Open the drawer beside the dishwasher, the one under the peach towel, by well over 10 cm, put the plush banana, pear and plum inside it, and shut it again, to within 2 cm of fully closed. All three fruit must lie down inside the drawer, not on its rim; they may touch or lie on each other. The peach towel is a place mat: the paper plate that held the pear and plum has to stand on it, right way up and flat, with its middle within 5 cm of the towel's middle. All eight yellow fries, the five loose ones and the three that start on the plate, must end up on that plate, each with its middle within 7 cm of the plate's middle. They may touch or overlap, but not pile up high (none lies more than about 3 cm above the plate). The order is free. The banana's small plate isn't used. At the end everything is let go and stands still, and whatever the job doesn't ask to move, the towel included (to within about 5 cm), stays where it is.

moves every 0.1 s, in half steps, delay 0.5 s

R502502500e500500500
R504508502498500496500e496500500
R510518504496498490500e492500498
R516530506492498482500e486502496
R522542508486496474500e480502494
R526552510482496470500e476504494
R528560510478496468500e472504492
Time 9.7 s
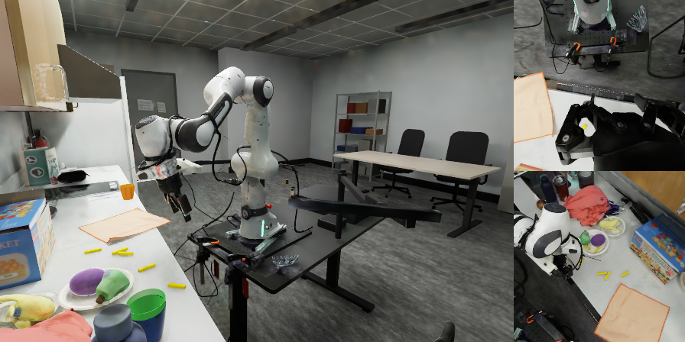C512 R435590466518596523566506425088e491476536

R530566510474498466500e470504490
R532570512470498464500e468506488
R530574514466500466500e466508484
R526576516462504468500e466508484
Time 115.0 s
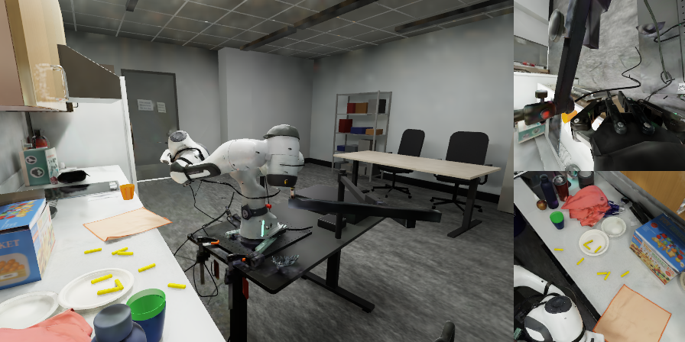C512 R409584573484571569550566444023e523536471

R498492504502498506500
R498494504
R498494504
R498496502
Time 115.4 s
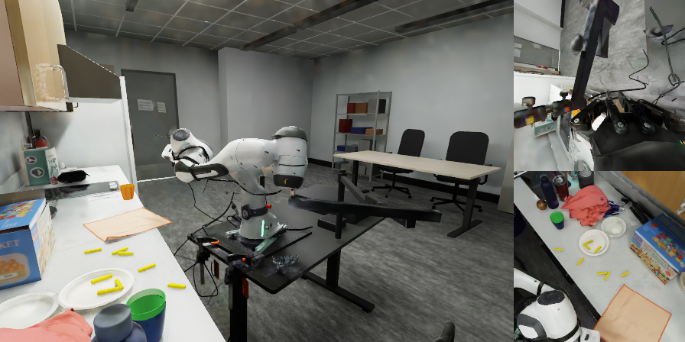C512 R409578574481566573547571448023e528537472

hold
hold
hold
hold
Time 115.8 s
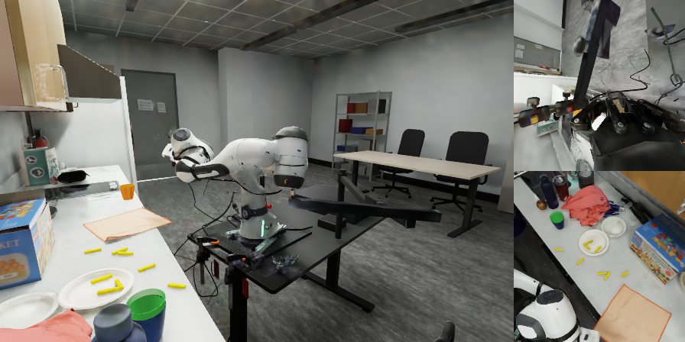C512 R409577574480565573547572448023e529538472

hold
hold
Re498498500
R496500498504500498500e498496500
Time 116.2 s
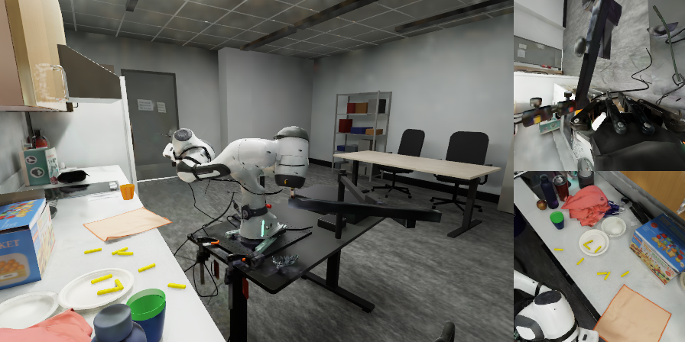C512 R409577574479564573546573449023e530538473

R492498496506500498500e498492502
R486498490510498496500e496486502
R478500480512498496500e496478504
R468504470516496496500e496470508
R461508460518494496500e494462508
R453510449520490496500e492456510
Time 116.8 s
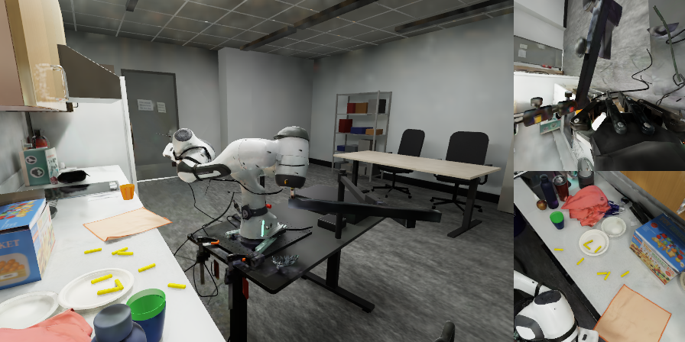C512 R409576575479564574546573450023e530537473

R445514439520486496500e490452512
R439516429520484496500e486448514
R433522417520480498500e484444514
R427526403520476500500e482442516
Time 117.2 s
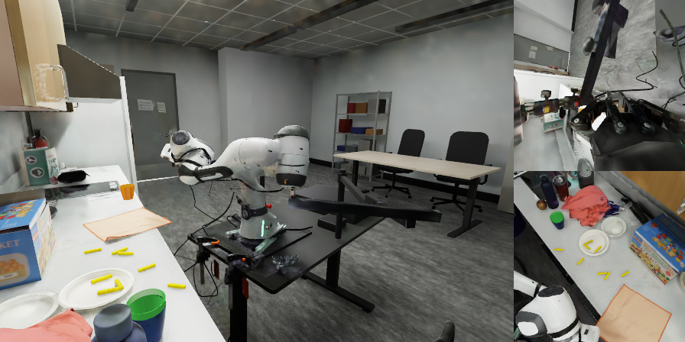C512 R407574574478557579547577457023e530536474

R423532389518470500500e482440518
R424540373516466500500e480438520
R426546357512462502500e480436524
R430554341508458502500e478434526
